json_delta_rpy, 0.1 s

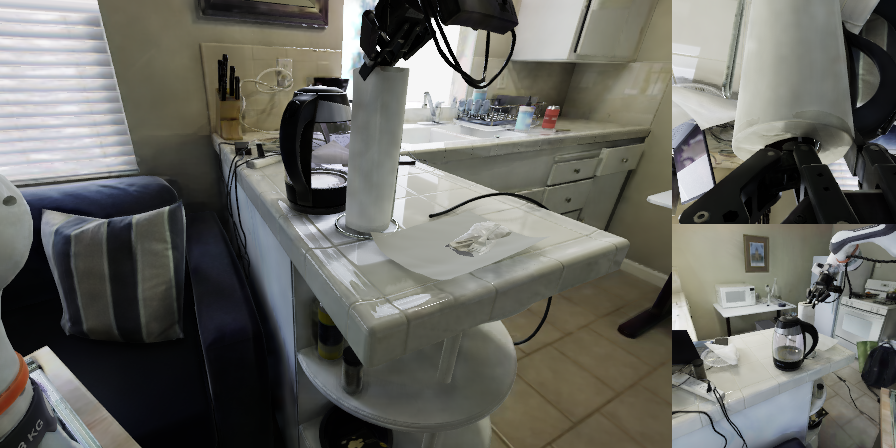R 551 -84 277, 18 62 -76, -96 29 1, 26. Camera 39 -373 279, 75 51 -42, 58 -82 2

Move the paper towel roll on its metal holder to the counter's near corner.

{"arm": {"position": {"x": 0.3, "y": 0.5, "z": 0.2}, "grip": 0.00}}
